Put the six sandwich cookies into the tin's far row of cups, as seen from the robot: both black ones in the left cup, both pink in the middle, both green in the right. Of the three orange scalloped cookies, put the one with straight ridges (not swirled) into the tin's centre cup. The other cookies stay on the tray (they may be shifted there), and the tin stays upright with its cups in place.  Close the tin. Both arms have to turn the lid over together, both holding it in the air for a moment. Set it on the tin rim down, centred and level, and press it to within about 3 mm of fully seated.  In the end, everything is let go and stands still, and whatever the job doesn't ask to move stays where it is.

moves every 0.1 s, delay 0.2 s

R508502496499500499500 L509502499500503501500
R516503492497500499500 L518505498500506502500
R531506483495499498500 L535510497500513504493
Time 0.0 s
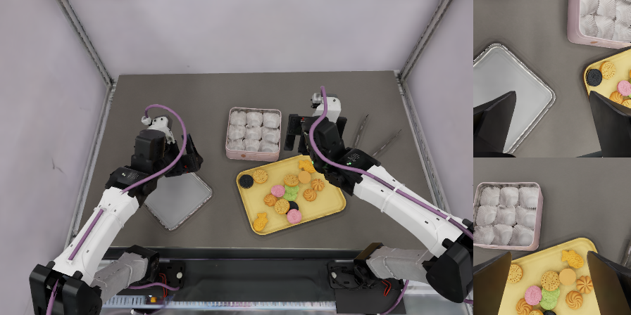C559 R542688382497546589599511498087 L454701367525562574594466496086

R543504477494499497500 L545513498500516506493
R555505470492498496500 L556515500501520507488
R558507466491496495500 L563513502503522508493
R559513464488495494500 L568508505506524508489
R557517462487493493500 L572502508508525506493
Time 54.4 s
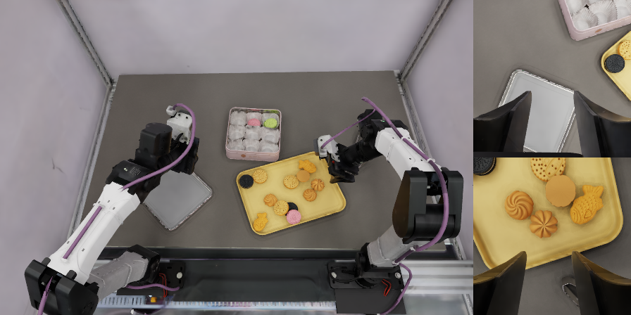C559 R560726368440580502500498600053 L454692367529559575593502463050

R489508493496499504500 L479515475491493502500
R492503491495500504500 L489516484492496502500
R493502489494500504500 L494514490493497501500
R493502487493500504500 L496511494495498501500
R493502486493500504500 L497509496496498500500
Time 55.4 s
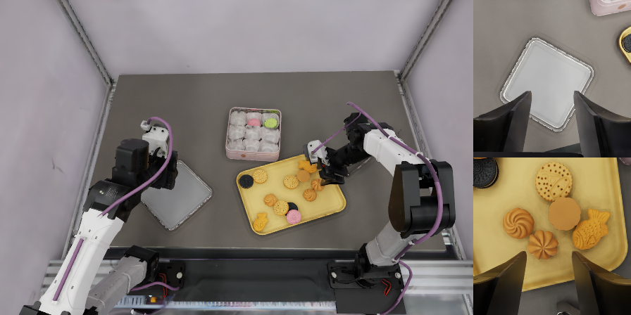C559 R554731368437578498493497600053 L443693356520563575596501473050

hold
hold
hold
hold
hold
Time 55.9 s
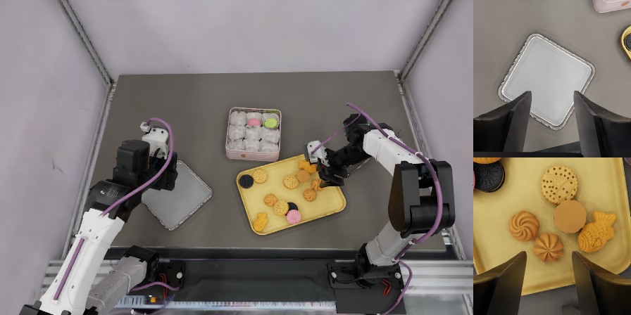C559 R553731367437577496494500600053 L442694356519564574597501475050

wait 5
R501506500500497500505
R501513499500494500505
R500519499500494500505
R500522498500495500500
R500519500502496500500
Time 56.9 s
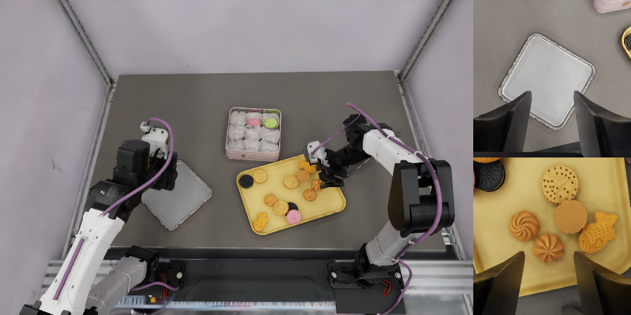C559 R553732367437577495493501600057 L442694356519564574597501475050

R500515505504497500500
R500511507504497500500
R500511507504497500500
R500512506503497500500
R500513505503497500500
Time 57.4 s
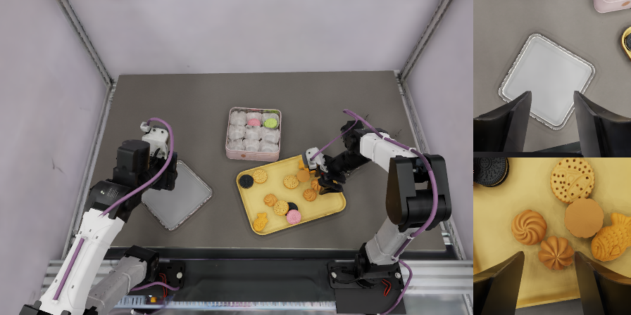C559 R553738365437577492491503600058 L442694356519564574597501475050

R500512505502498500500
R500509504503498500500
R500506505503498500500
R500504504503498500500
R500504503502498500500
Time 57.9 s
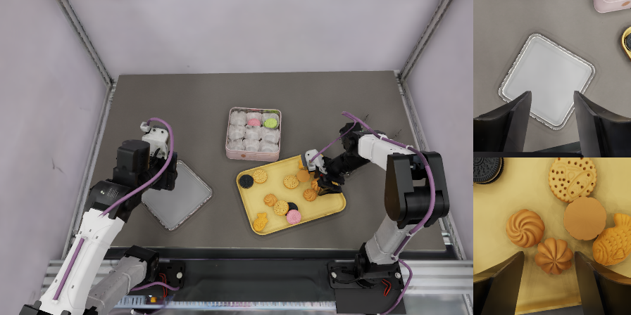C559 R553740365437577492490503599058 L442694356519564574597501475050

R500504503502498500500
R501504503502498500500
R501504503
R501504502
R501504501
R501503500
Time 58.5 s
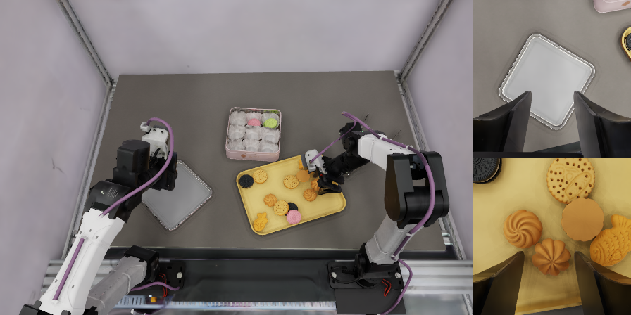C559 R553741366436577492489501599058 L442694356519564574597501475050

R501503500
R501503500
R501503500
R501503500
R501503500
R501503500
R501503500
R501503500499500499460
R501503500499500499460
R502503500499500498460
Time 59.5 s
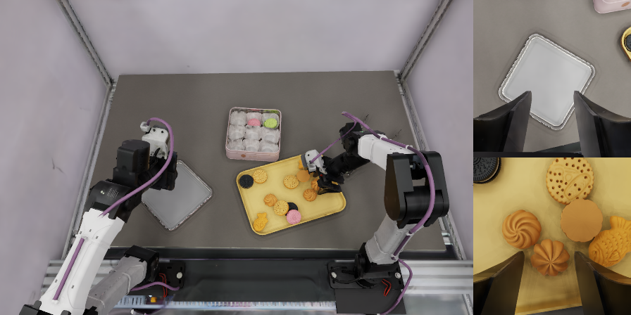C559 R553741366436576492488500599053 L443694356519564574597501475050

R503503499499500498460
R503503500499500498460
R503503500499500498460
R502503499
R502503499
